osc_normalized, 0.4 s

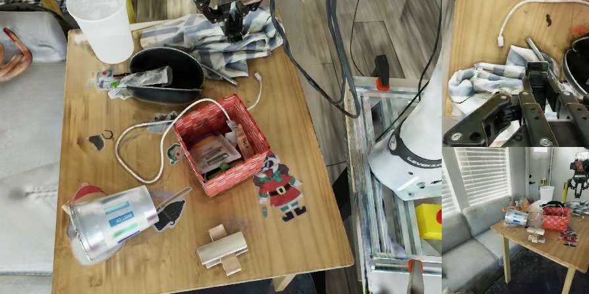R 424 -102 139, -2 -1 -100, 91 42 -2, 22. Camera 414 391 625, 3 -45 -89, -100 -6 0

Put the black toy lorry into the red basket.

[0.047, 0.369, 0.013, 0.121, 0.063, 0.061, 1.00]
